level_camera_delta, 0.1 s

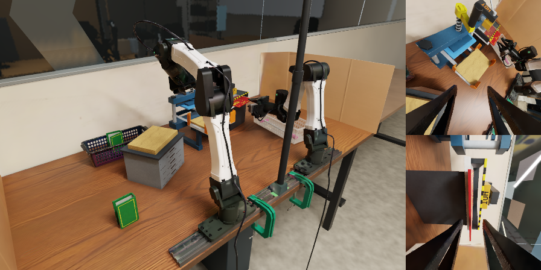R 247 486 1268, -74 2 67, -2 -100 1, 34. L -50 325 990, 34 71 62, 93 -35 -10, 53. Camera 646, 0 47 88, 100 1 0

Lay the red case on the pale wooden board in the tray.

R493506511498502499499 L500500500500500500501
